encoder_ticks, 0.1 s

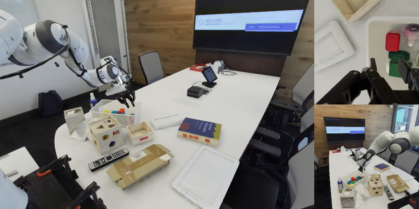R joints 37 67 -19 -67 -5 137 5, 723 269 145, 22 -27 -94, -42 84 -34, 39. Camera 79 -489 643, 69 57 -45, 63 -78 -2
2474,2816,1835,1282,1993,3604,2103,39

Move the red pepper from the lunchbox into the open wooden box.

2470,2827,1837,1296,1994,3601,2100,39
